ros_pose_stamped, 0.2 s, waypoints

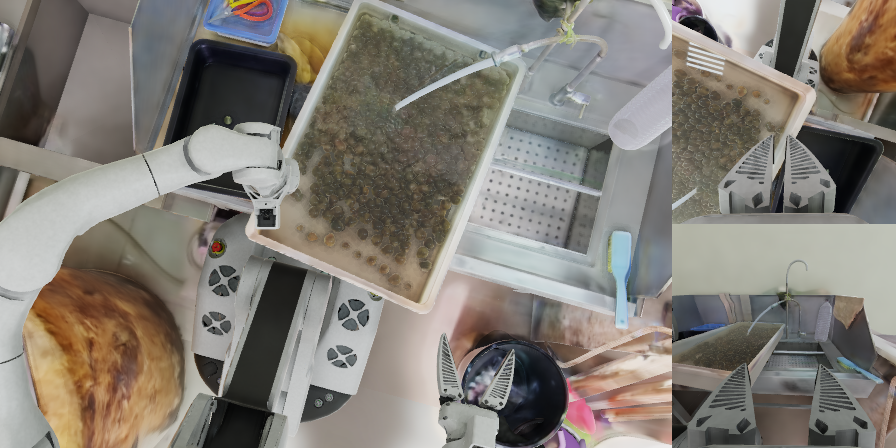R 335 -410 254, 92 3 -38, 2 -100 -2, 119. L 535 38 212, 2 2 -100, -26 97 1, 21. Camera 374 -127 1400, 10 3 -99, 25 -97 0
right_pose: {position: {x: 0.3348, y: -0.4101, z: 0.2540}, orientation: {x: -0.832, y: -0.002, z: -0.555, w: 0.015}}
right_gripper: {position: 0.1191}
left_pose: {position: {x: 0.5349, y: 0.0384, z: 0.2119}, orientation: {x: -0.129, y: 0.992, z: 0.007, w: 0.011}}
left_gripper: {position: 0.0210}

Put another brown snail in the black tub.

right_pose: {position: {x: 0.3349, y: -0.4100, z: 0.2540}, orientation: {x: -0.832, y: -0.002, z: -0.555, w: 0.015}}
right_gripper: {position: 0.1189}
left_pose: {position: {x: 0.5020, y: -0.0041, z: 0.1822}, orientation: {x: -0.172, y: 0.985, z: 0.012, w: -0.020}}
left_gripper: {position: 0.0221}
